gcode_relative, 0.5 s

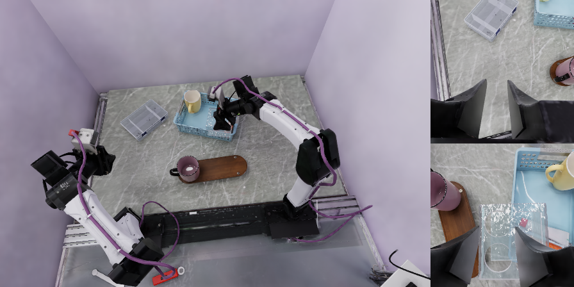R 347 -41 202, 18 79 -58, 97 -25 -3, 51. L 207 347 260, 85 -21 -48, -23 -97 2, 34. Camera -148 -1 940, 47 -3 -88, -10 -100 -2

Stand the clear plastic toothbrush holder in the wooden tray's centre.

T1 G91 G1 X-60.2 Y14.9 Z-19.0 A0.4 B-0.8 C5.4 S9.7
T2 G91 G1 X0.0 Y0.0 Z0.0 A0.0 B0.0 C0.0 S34.0
